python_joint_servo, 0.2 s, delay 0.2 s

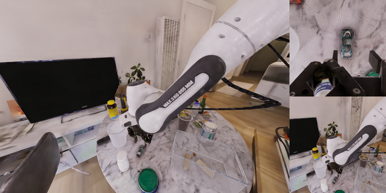R joints 33 44 -5 -95 5 140 -87, 594 324 78, 0 0 -100, -93 -38 0, 57. Camera 331 530 527, 65 -61 -44, -69 -72 -3
arm.servo_j([0.579, 0.772, -0.092, -1.662, 0.081, 2.441, -1.516])
arm.gripper.move(0.057)

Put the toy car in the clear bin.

arm.servo_j([0.570, 0.865, -0.088, -1.619, 0.088, 2.495, -1.523])
